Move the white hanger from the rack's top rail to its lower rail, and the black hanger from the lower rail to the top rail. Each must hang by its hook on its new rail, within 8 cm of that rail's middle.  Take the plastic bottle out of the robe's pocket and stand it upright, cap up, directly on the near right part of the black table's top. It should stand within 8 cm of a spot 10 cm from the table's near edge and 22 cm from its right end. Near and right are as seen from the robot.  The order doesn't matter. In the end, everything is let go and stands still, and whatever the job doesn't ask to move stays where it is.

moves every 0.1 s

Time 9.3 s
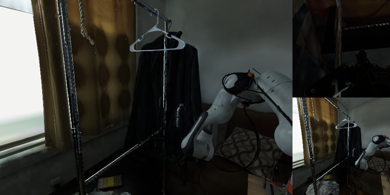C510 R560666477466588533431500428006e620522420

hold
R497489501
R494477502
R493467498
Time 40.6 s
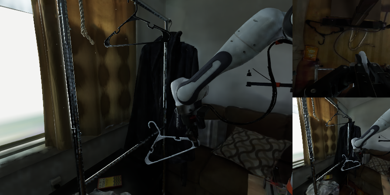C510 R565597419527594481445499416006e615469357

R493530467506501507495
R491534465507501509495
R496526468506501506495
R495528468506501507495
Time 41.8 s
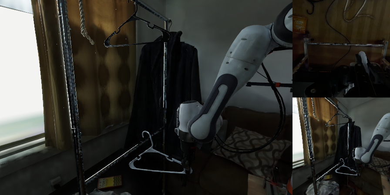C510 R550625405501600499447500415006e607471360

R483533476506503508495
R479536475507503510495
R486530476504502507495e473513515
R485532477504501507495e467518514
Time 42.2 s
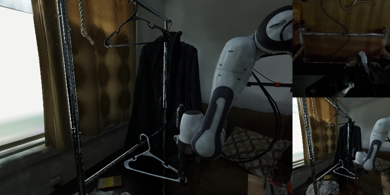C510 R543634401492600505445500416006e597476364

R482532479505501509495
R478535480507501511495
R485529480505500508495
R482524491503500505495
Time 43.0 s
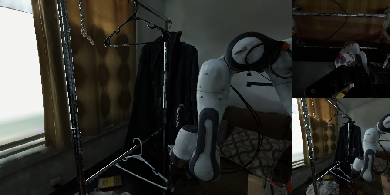C510 R527646403478597514445500416006e579488370

R474518512502501503495
R478518509502501503495
R484523505
R491525501
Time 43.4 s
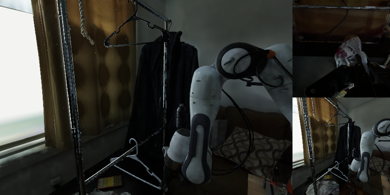C510 R521651408476596516446500416006e574495373

R495524498501501502495
R497519496
R499516495
R500513494
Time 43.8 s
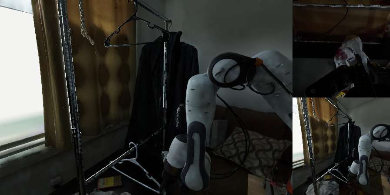C510 R520658408475595517446500416006e570501375

R500510494
R500509494
R500508493
R501508493
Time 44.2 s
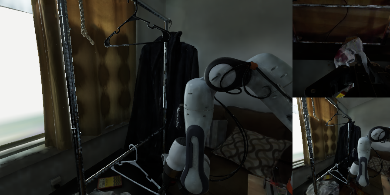C510 R520661409474595517446500416006e568504376

R501507493
R501504493
R501501493
R501499493
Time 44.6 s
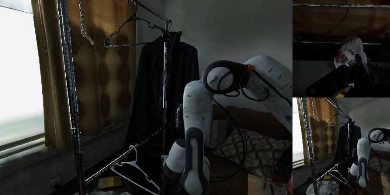C510 R519662409474595517446500416006e567506377

R502498492
R503498493
R503498494
R504498496
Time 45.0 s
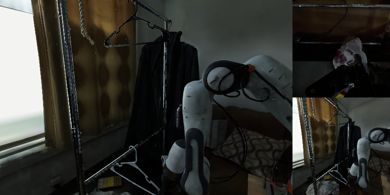C510 R519663407474595517445500417006e566506376

R505498497
R504498498
R503498499
R502498500
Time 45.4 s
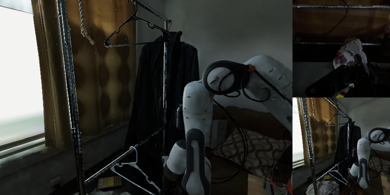C510 R520663407474595517445500417006e566506375

R501498500
R501498500
R500498500
R500498500
R499497500
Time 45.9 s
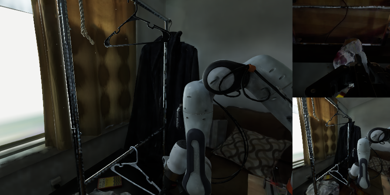C510 R520663407474595517445500417006e566505375

R499498501
R499498501
hold
hold
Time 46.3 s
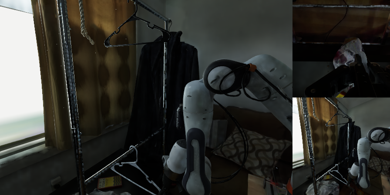C510 R520662407474595517445500417006e566505375

hold
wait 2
R501501500500500499537
R500500500500500500537
R500500500500500500534
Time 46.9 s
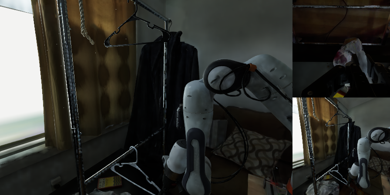C510 R520662407474595517445500417022e566505375

R500500500500500500525
R500500500500500500516
R500501500500500500507
hold
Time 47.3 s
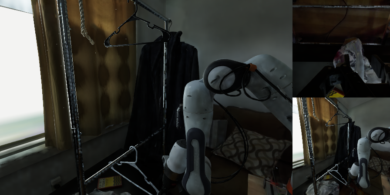C510 R520662407474595517445500417043e566505375

hold
hold
hold
hold
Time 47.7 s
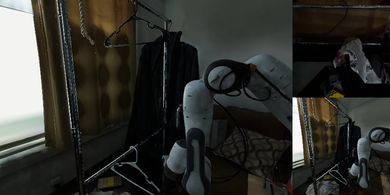C510 R520662407474595517445500417042e566505375

hold
hold
R513483491499501499506
R526466483499503498506
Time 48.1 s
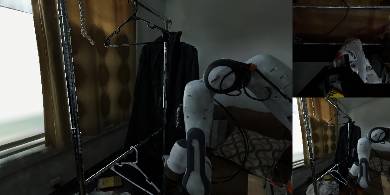C510 R521661407475595517444500417046e568503374

R537447482498504497508
R543433484497504496500
R542426501497503496500
R540424517497502496500
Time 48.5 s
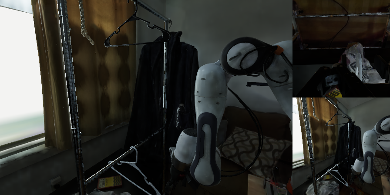C510 R531647404479597515441500420052e580489370

R538425531497501497500
R536428539498500497500
R533430544501503498500
R530432545504505498500
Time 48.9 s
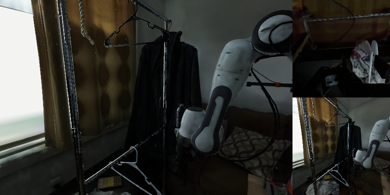C510 R541627417483598513437500423052e602475367

R523435542509509500500
R517437540512513501500
R513443537515517503500
R511449536516520504500
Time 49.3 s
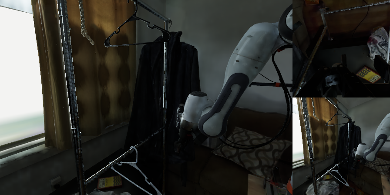C510 R546609429485595527428508431052e614469358

R508454535517522504500
R506457536517522505500
R501458537517522505500
R499458538518522506500
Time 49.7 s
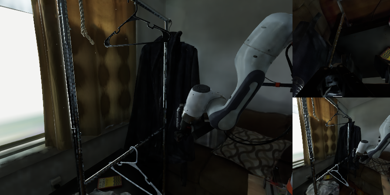C510 R550598438490589544415515450052e620468352

R497458538518522506500
R497458537518521506500
R496458537518521506505
R496458537518520507505
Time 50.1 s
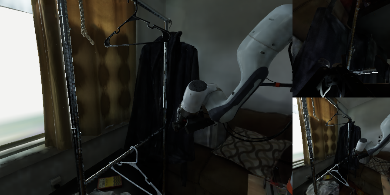C510 R552586449499580561405519473055e621467348

R496459537518520507500
R496460537518520507500
R495460536518519506500
R494461536518519506500
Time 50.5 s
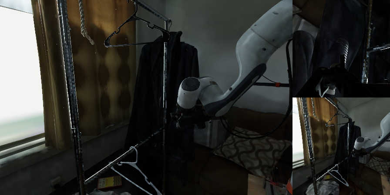C510 R554574458511568573402517498057e621467346

R493461537518519507500
R492463537518518507500
R491466538518518507500
R489469539517518507500
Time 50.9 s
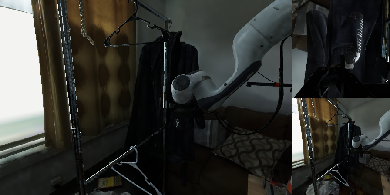C510 R557560467524554581403511522057e619467347

R488471540517518507500
R487472541517518506500
R484483533512512505500
R481495523507506504500
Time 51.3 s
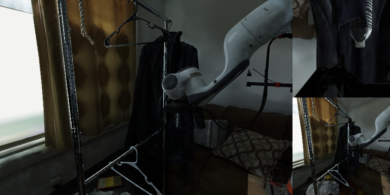C510 R559551475537543582408504539057e616468352

R481504515503501503500
R483506510502499502500
R484505508502498502500
R484505507502498501500
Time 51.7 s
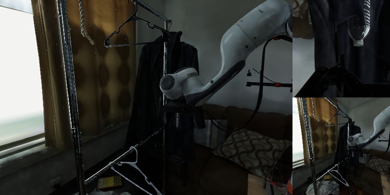C510 R557551477538542582409501541057e614469355

R486505506
R490505505
R495503503
R499500502
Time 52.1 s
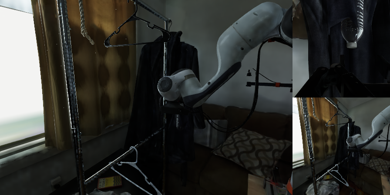C510 R554552479537542583408500540057e612470357

hold
R502498499
R502498499
R502499498
R502499498
R502499498
R502499498
R502499498
R502499498
R502499498
R502499498
R502499498
R502500498
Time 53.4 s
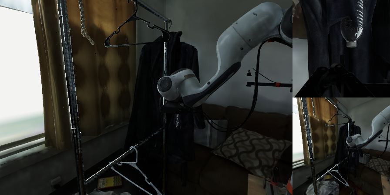C510 R554552479537541583409500540057e612470357

R501500499
hold
hold
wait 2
R505506513
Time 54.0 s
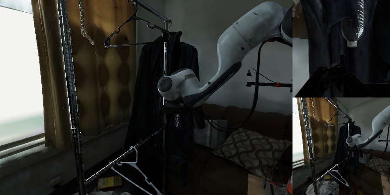C510 R554552479537541583409500541057e612469357

R511511526
R512514532
R512520540
R510524546
